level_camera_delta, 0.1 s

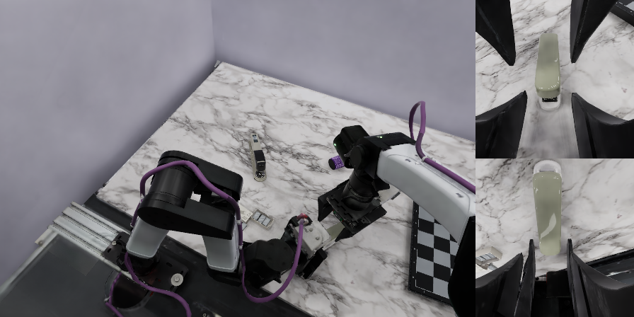R 212 644 304, 0 100 -1, 51 -1 -86, 53. L 180 684 280, 84 19 50, 51 1 -86, 51. Camera 726, 0 79 61, 100 1 0

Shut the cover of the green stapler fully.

R500500500500500500501 L490500495499499501501
